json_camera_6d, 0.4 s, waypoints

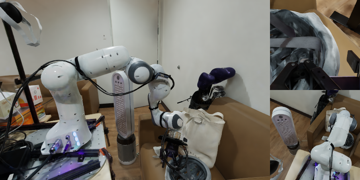R 200 469 785, -28 91 -30, -80 -5 59, 62. Camera 563, -4 -95 -30
{"arm": {"position": [0.200, 0.469, 0.785], "rotation": [-0.527, -0.403, -0.748, -0.803, -0.049, 0.593], "gripper": 0.062}}

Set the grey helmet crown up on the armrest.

{"arm": {"position": [0.198, 0.470, 0.784], "rotation": [-0.524, -0.406, -0.749, -0.804, -0.054, 0.592], "gripper": 0.003}}
